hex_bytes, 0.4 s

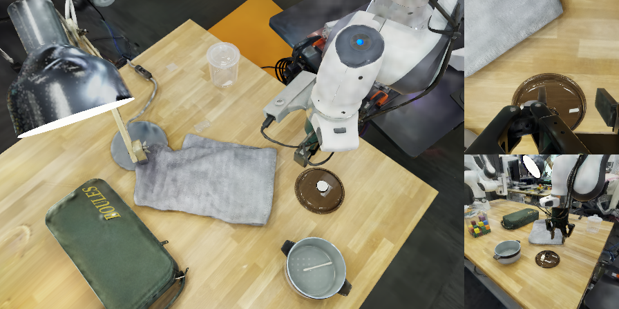R 184 693 350, 0 100 -1, 67 0 74, 55. Camera 786, 0 89 45, 100 0 0

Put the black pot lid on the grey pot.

51E747A027EE7FC6DC610
